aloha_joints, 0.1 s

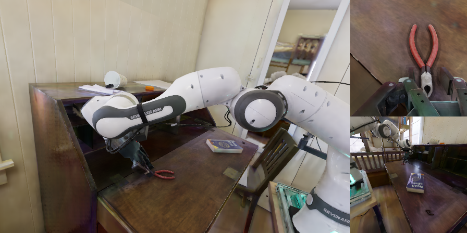R joints 10 69 7 -45 -18 73 -12, 601 78 6, -58 -35 -74, -49 87 -3, 41. Camera 349 594 448, 32 -89 -33, -91 -39 16
[0.174, 1.203, 0.117, -0.782, -0.320, 1.278, -0.202, 0.47]

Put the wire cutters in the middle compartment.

[0.173, 1.195, 0.121, -0.795, -0.317, 1.302, -0.195, 0.02]
